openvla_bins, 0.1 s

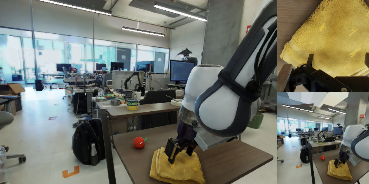R 154 246 496, -12 92 36, -87 8 -49, 89. Camera 361, 4 -98 -17

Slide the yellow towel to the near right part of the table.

128 133 129 128 128 128 254
